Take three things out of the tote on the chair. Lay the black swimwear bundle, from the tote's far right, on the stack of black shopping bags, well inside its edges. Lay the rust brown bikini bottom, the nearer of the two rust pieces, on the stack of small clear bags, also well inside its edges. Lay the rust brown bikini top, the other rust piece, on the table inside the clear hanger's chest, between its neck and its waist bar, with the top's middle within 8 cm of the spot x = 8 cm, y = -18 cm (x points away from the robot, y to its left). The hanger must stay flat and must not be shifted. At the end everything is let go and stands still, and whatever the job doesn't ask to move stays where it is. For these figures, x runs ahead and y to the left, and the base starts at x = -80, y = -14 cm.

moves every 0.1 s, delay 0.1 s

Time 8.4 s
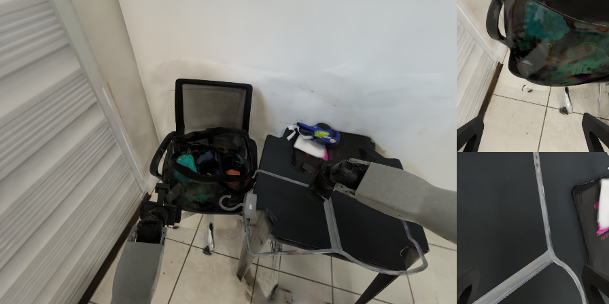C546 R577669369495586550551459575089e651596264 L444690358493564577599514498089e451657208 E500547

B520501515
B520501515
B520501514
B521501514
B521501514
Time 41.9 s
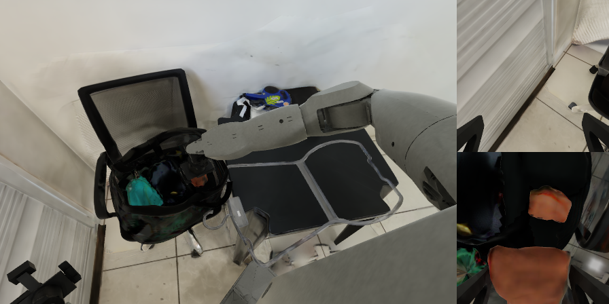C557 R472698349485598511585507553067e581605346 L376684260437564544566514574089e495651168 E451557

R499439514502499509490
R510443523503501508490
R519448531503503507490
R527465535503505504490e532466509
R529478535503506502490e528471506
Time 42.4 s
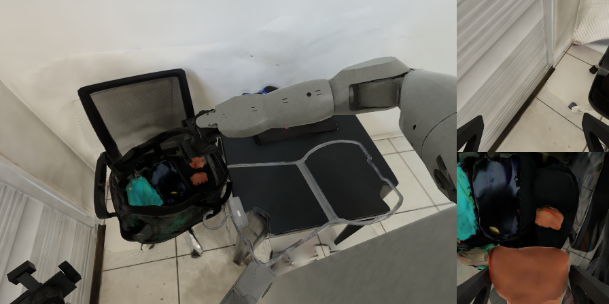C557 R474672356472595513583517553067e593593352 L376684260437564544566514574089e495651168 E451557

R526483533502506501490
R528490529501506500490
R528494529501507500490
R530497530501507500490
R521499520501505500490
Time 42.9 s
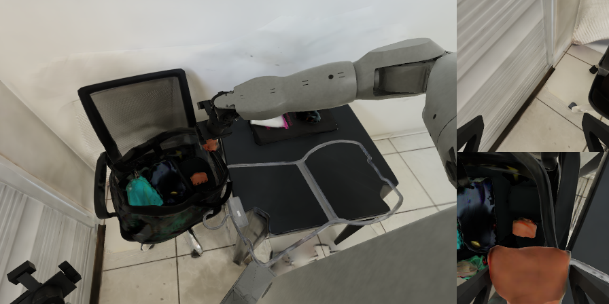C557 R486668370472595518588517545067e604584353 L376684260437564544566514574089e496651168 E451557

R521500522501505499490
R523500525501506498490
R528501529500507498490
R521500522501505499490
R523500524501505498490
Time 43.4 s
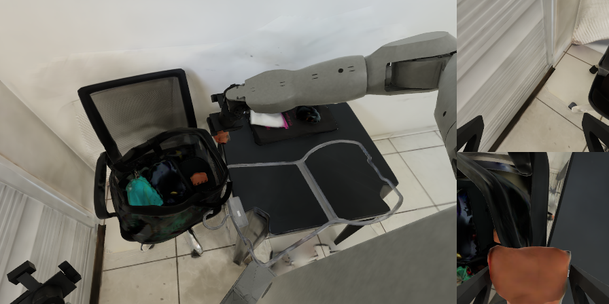C557 R496669380476595520592515537067e609580353 L376684260437564544566514574089e496651168 E451557

R523501525499506498490
R527502528499507498490
R520501521500505499490
R522501522500505498490
R524503524498505498490
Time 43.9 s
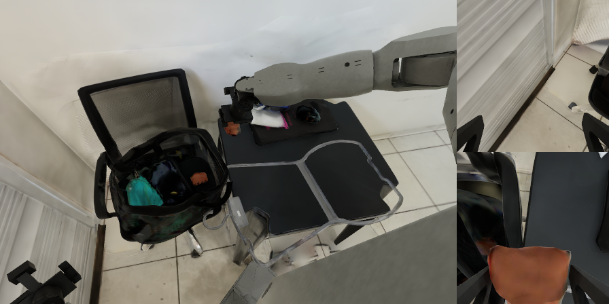C557 R506671390482596521595512529067e613577352 L376684260437564544566514574089e496651168 E451557

R528503529498506497490
R521501522500505497490
R521501522500505498490
R522503522498505498490
R528505529497507497490
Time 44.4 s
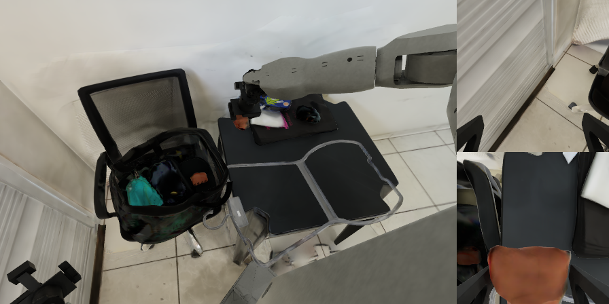C557 R516673400487597519597509522067e614576352 L376684260437564544566514574089e496651168 E451557

R520505519499505497490
R523511516498504496490
R526514517496504495490
R529514523496506495490
R519509515498504497490
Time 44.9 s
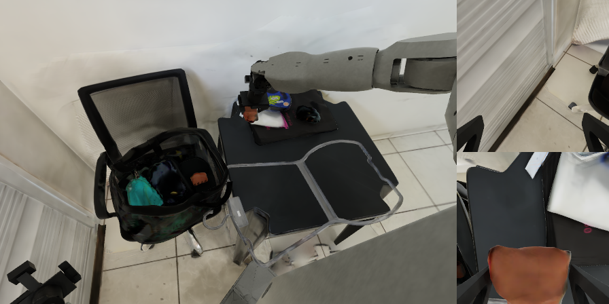C557 R526675412493598517599504514067e615580350 L376684260437564544566514574089e496651168 E451557

R521511514499504497490
R522510517498504496490
R526509527498505495490
R517505518499503497490
R513505516499503497490
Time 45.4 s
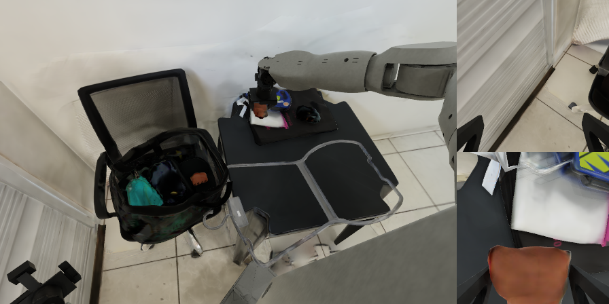C557 R538680421502599514600497506067e613584350 L376684260437564544566514574089e496651168 E451557

R513504517499503497490
R515506519500504496490
R513504516500503497490
R506501510
R503502507499501499490
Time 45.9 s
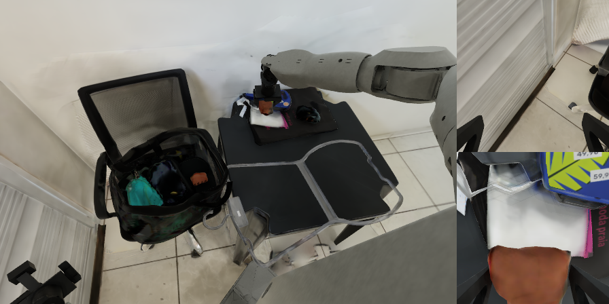C557 R544683428507599512600492502067e609587350 L376684260437564544566514574089e495651168 E451557

R504503507499501498490
R504504507500502498490
R503503506500502498490
R503502506
R503501507500501499490
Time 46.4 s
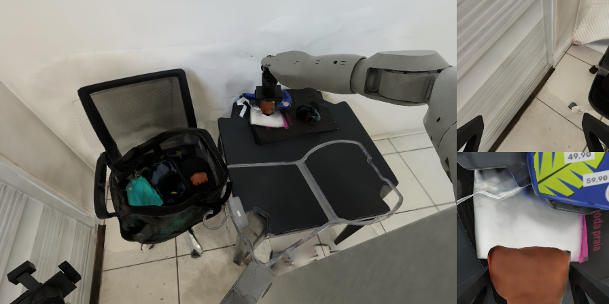C557 R547686430511599510599489499067e606589350 L376684260437564544566514574089e495651168 E451557

R503502506
R502501506500501499490
R500500504e496505499
R498498503
R498498501
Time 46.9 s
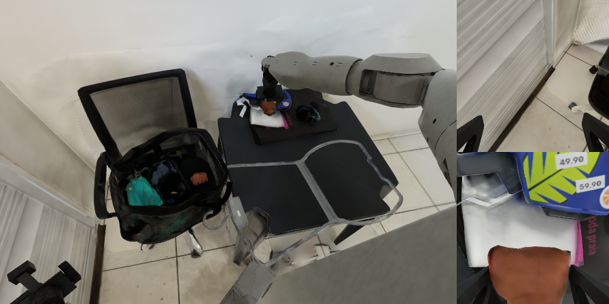C557 R548688432513599509599488498067e604591350 L376684260437564544566514574089e495651168 E451557

hold
R502499501
R501498501
R501498501
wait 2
R502510502
R502518502499501499490
R502517501
R496517497
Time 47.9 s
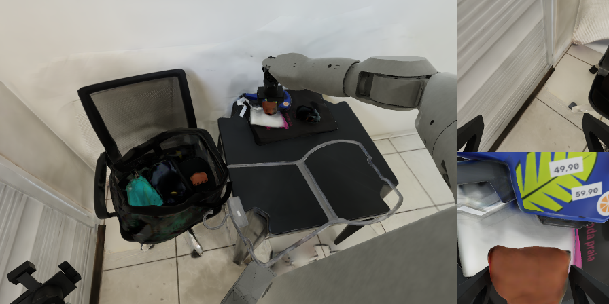C557 R551691433514599509599486497067e602593350 L376684260437564544566514574089e495651168 E451557

R495513500499500501490
R498511503499502501490
R499508502
R498506501
R497506501499500501490
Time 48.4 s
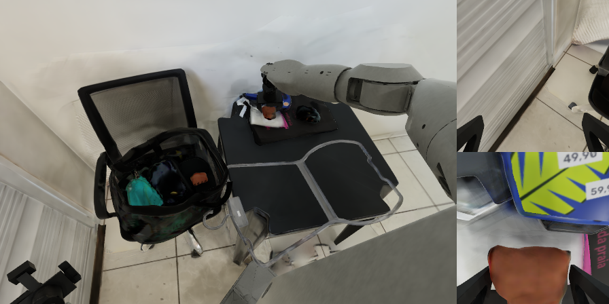C557 R551697433514599507599486496067e598596349 L376684260437564544566514574089e495651168 E451557

R498506501
R497507501499501501490
R497507500e492510496
R497504500499501501515e495508496
R497503498499500501515
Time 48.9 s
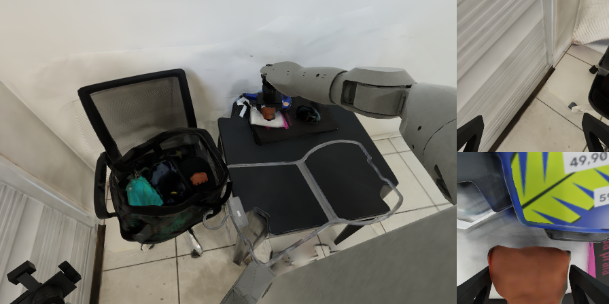C557 R550699434513599506599487495067e595599348 L376684260437564544566514574089e495651168 E451557

R501503497499500500514
hold
hold
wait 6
R499485499501499498500
R498470499503497497500
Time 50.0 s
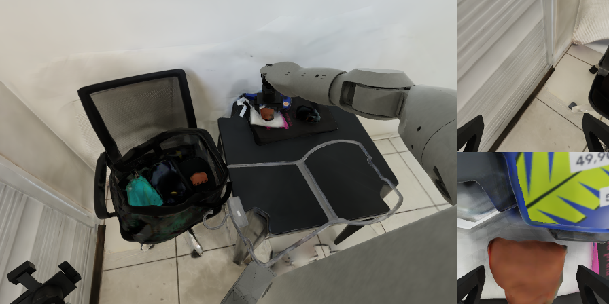C557 R550700433514599505599486495080e596598348 L376684260437564544566514574089e495651168 E451557

R494455499504495501500
R500444503506496504500
R494445494505491506500
R485452482504486505500
R476472474502484503500
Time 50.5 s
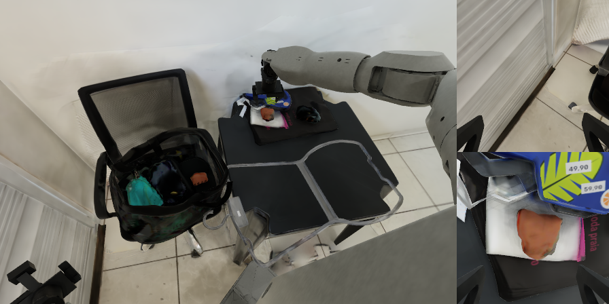C557 R544678430507599513600492505080e608588349 L376684260437564544566514574089e495651168 E451557

R473488471501485501500
R475497473501486500500
R475498473502485501500
R475496475504484501500
R483496482503488501500e504489503
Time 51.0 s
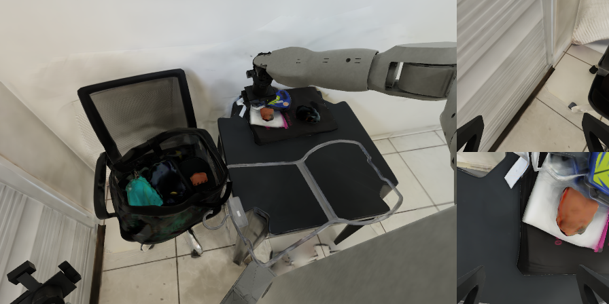C557 R532668420500599517595495529080e615578352 L377678264437564545567514573089e495646171 E451557

R483497482503488502500e503488503
R478492483505485503500
R478486489505488503500
R478490485503488503500
R477495481504486502500
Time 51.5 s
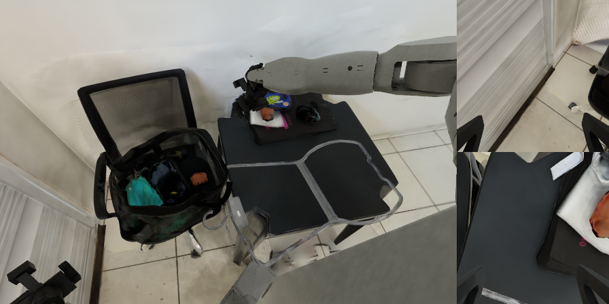C557 R523668409493598521587496550080e617575352 L377678264437564545567514573089e495646171 E451557

R481495483503488502500
R479497478502487502500e498495503
R476496478503485502500e496495504
R477492482503488502500
R474489485503488502500
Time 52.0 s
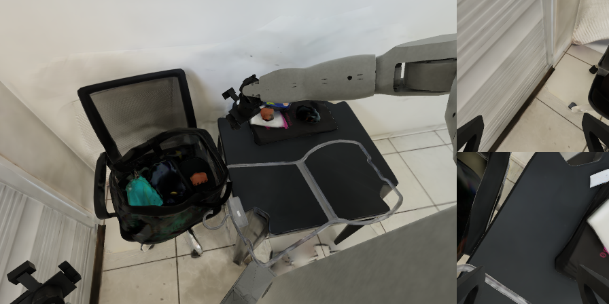C557 R514669398486597522573495568080e616574352 L377678264437564545567514573089e495646171 E451557

R472491482503485502500
R475495480502487502500
R473497474501487502500
R473497474502485501500e488500505
R475496478502487501500e488497506
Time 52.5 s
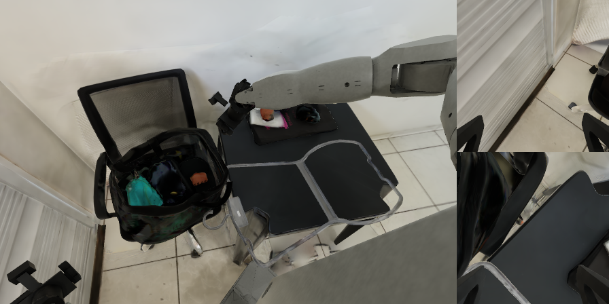C557 R504666390479595523557493582080e613576353 L377678264437564545567514573089e495646171 E451557

R470491479502486501500
R467489480503485502500
R469490481503487502500
R472495476502487501500
R472499473502485500500e482499507
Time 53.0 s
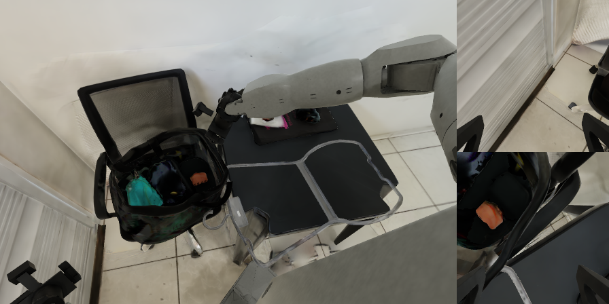C557 R492664380473594520537491592080e608577355 L377678264437564545567514573089e495646171 E451557

R474498477501486501500e482496508
R469497479502485501500
R466497481503483502500
R472499484502487501500
R479511483501488499500
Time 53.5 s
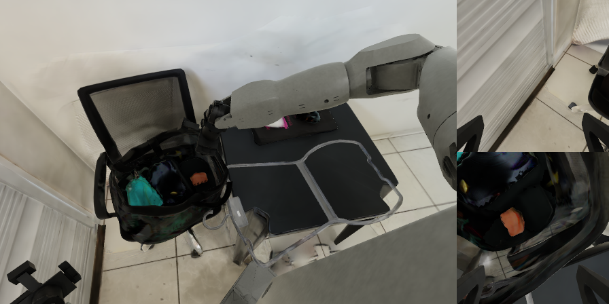C557 R480666368468594515512489599080e599578358 L377678264437564545567514573089e495646171 E451557

R481520485502485497500e471498508
R485517488502488497500e474495508
R481517492502488497500e471498507
R479519499503488497500
R482525500503489496500
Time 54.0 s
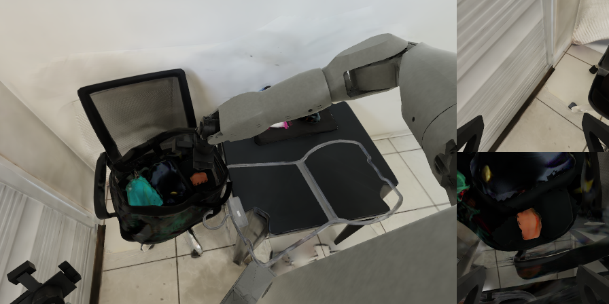C557 R475677361472596510491487599080e589579360 L377678264437564545567514573089e495646171 E451557

R491532497502491495500
R496536499501493494500
R497536502501494494500
R496522503501496496500e487516493
R495521503501496497500e489518492
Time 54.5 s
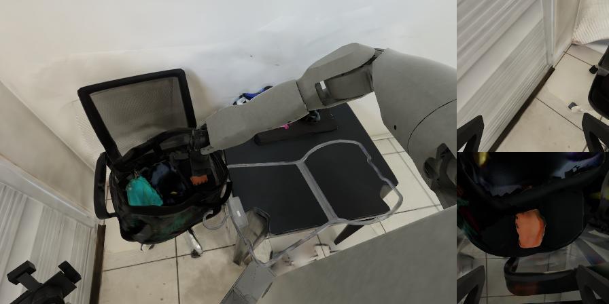C557 R473694362481598509477487596080e576584359 L377678264437564545567514573089e495646171 E451557

R499526502501496497500
R505532502501496495500
R503526496500496496500
R498517499501496498500e493515492
R496512502501497499500e497515492
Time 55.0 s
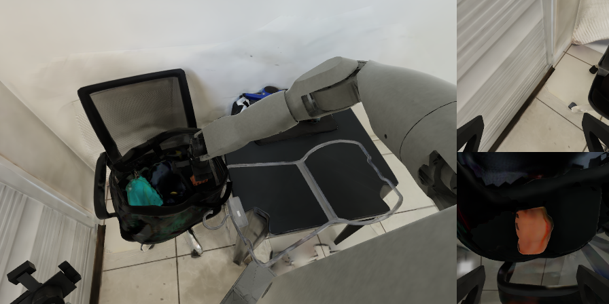C557 R474705363486599509469487594080e571590356 L377678264437564545567514573089e495646171 E451557

R500513501
R505514498499499498500
R504512497
R499508500500498499500
R499507500
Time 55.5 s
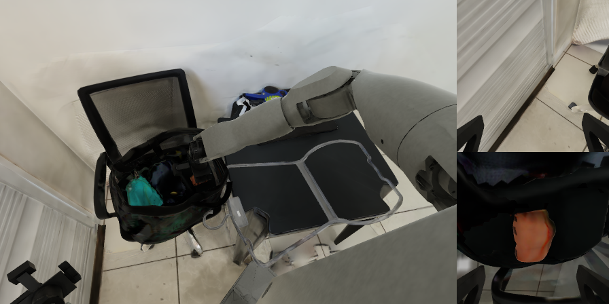C557 R474710363487599509467487594080e569594354 L377678264437564545567514573089e495646171 E451557

R497506501501498499500e499510494
R498504500e501510494
R502505497
R504504496
R502501499
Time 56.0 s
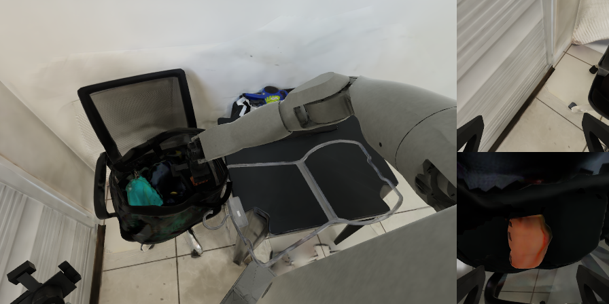C557 R472712364487599510465486593080e568597352 L377678264437564545567514573089e495646171 E451557

hold
hold
R500512501
R501523502500501500500
R501521500
R500520496
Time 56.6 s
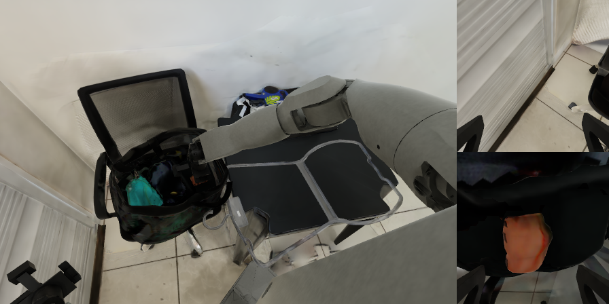C557 R473717366488599510466486593080e567599350 L377678264437564545567514573089e495646171 E451557

R497517499
R497516502
R497514500e496513490
R498510500e498511491
R501511498
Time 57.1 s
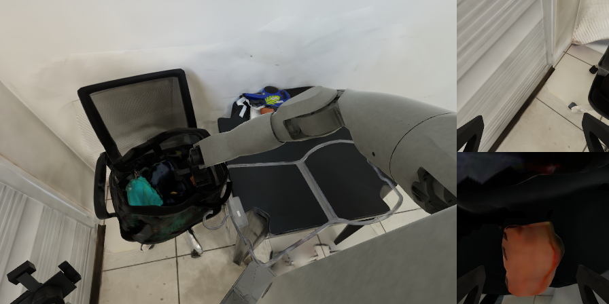C557 R472724366488599510466486593080e563604347 L377678264437564545567514573089e495646171 E451557

R502510497
R499509499
R498508499
R498509499
R499506498
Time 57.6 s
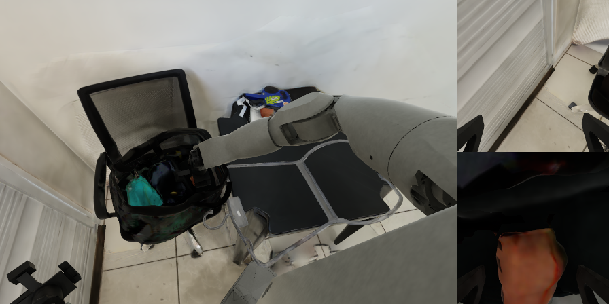C557 R472728366488599510466486593080e562606345 L377678264437564545567514573089e495646171 E451557

R500503499499500500460
R500501499499500500460
R500501500500500500460
R499500500500500500460
R499500500500500500460
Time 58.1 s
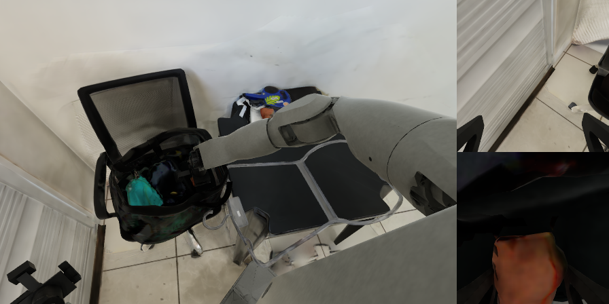C557 R472729366488599509466487593058e561607344 L377678264437564545567514573089e495646171 E451557

R499500500500500500460
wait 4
R499490498500501502490
R499481498
R501470495499503503490
R505463502500505503490
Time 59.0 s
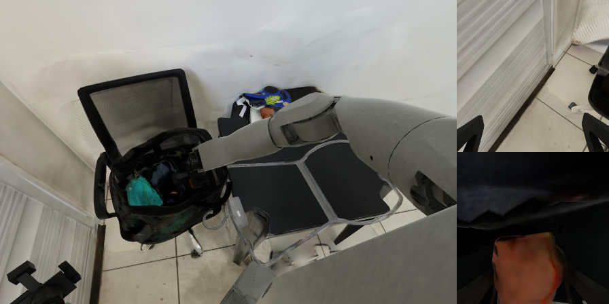C557 R470726361487599508467488593058e564606345 L377678264437564545567514573089e495646171 E451557

R505453507501506505490
R506450504500506505490
R504445500499506505490
R504444498500506505490
R505443497500506506490e529473514
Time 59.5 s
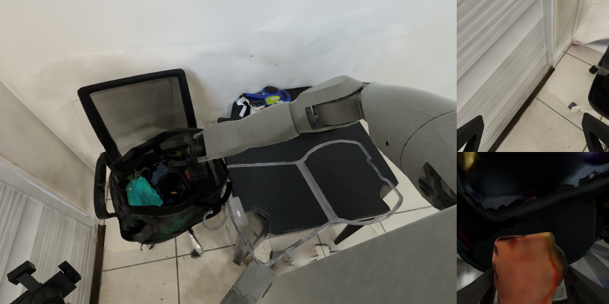C557 R469702361479597509477486596058e577598351 L377678264437564545567514573089e495646171 E451557

R507444496499505506490e529472513
R512442499500505506490
R512439503502505508490
R529449496502503507490
R543461492502501505490e550462504
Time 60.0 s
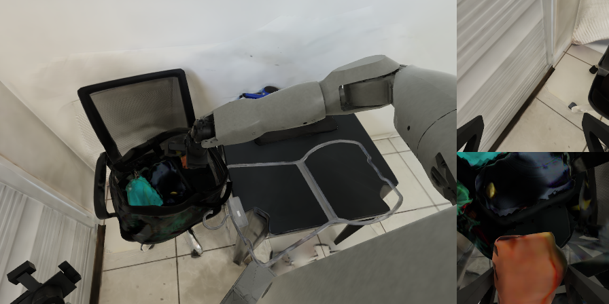C557 R471673358467594511488484598058e591587355 L377678264437564545567514573089e495646171 E451557

R551478491502500501490e547462503
R547483497503499500490
R536480503505499502490
R535486502505498502490
R540496497504496499490
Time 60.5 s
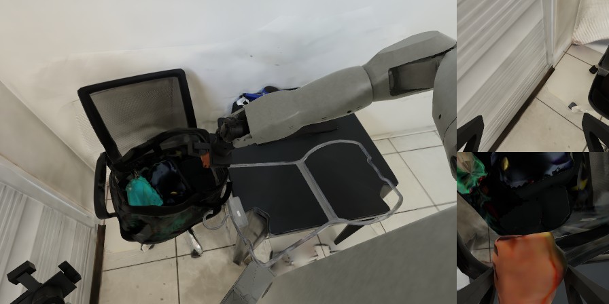C557 R489670350464592513486480597058e609579353 L376684260437564544566514574089e496651168 E451557

R543501497504496498490
R544503496503497497490
R542502496503497496490
R542502496503497496490
R540503496503497496490
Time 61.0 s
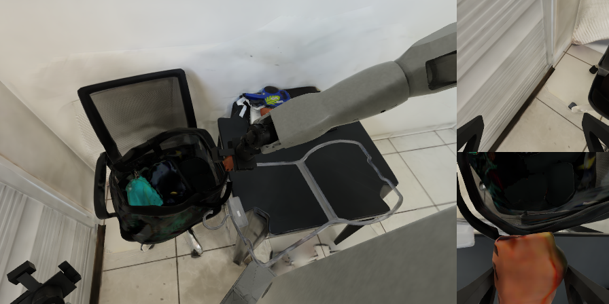C557 R508672348467593516478475594058e622571350 L376684260437564544566514574089e496651168 E451557

R541505495502497495490
R540506495502497494490
R540508494501497494490
R539509494500498493490
R539510494500499493490
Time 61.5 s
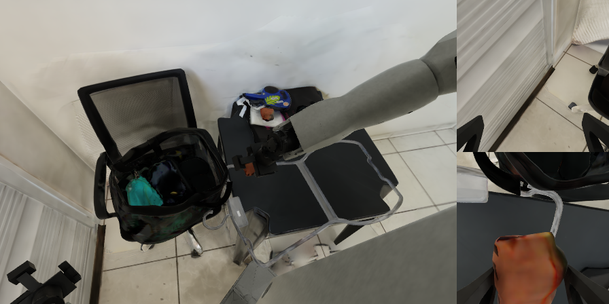C557 R526675345473595518471475592058e630564346 L376684260437564544566514574089e496651168 E451557

R537513494499499493490
R536516494497499493490
R536518494496499493490
R533519498498499495490
R529519500498499497490
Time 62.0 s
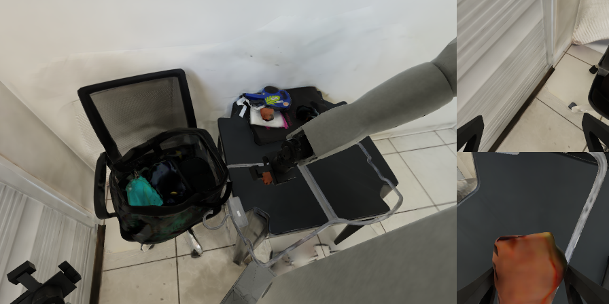C557 R542683341483598513466482592058e634561344 L376684260437564544566514574089e496651168 E451557

R524517499498499498490
R518512500499499498490
R513510502
R509509503
R507509503500500499490
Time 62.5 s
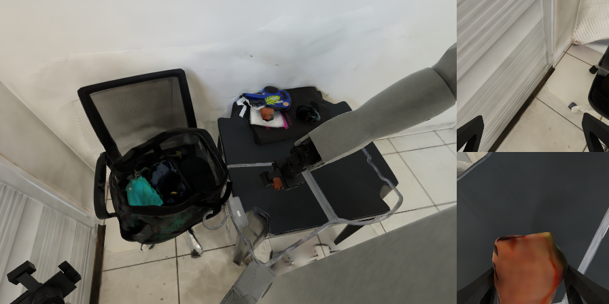C557 R551691341487599510464486592058e635561343 L376684260437564544566514574089e496651168 E451557

R506507502
R504506501
R504506500
R505506501
R504506501499499500490
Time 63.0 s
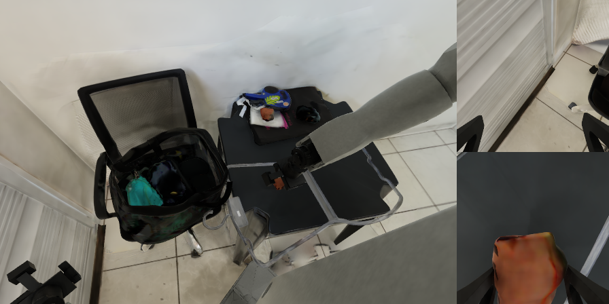C557 R554694342487599509464487592058e635562343 L376684260437564544566514574089e496651168 E451557

R502503501
hold
hold
hold
R500506500
R500512500
